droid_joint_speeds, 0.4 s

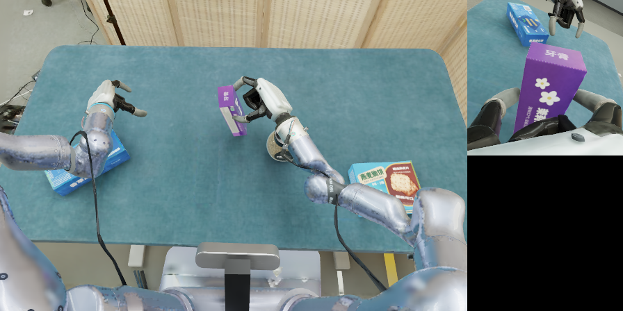R joints 43 -114 44 -64 -90 39 16, 494 24 186, 0 92 -40, 92 16 36, 56, tips 4 92 120, -9 140 136, -17 81 89, -32 82 77, -48 76 69. L joints -51 -77 -21 -84 1 55 14, 533 302 130, 46 -68 -57, 80 60 -6, 88, tips 14 76 133, 27 154 141, 39 79 103, 47 79 80, 66 76 77. Camera 7 -4 849, 46 3 -89, 4 -100 -1

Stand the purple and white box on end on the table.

[-0.12, -0.09, -0.11, -0.15, 0.13, 0.08, 0.04, 0.91, 0.000, 0.000, 0.000, 0.000, 0.000, 0.000, 0.000, 0.000, 0.000, 0.000, 0.000, 0.000, 0.000, 0.000, 0.000, 0.00, 0.00, 0.00, 0.00, 0.00, 0.00, 0.00, 0.07, 0.000, 0.000, 0.000, 0.000, 0.000, 0.000, 0.000, 0.000, 0.000, 0.000, 0.000, 0.000, 0.000, 0.000, 0.000]
